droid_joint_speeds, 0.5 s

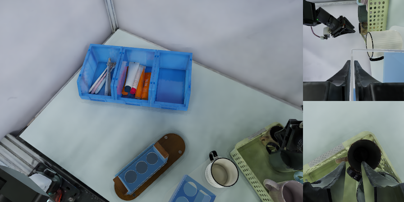R joints -5 118 96 -24 -26 -24, 536 -294 136, 66 38 -65, 49 -87 -1, 24. L joints -85 106 45 52 -32 86, 162 -141 172, 61 -78 -12, -7 10 -99, 4. Camera 149 -28 770, 38 24 -89, 52 -86 -2

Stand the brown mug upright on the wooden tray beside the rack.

[0.00, 0.00, 0.01, 0.00, 0.00, 0.00, 0.72, -0.02, 0.47, -0.01, 0.49, -0.01, 0.02, 1.00]
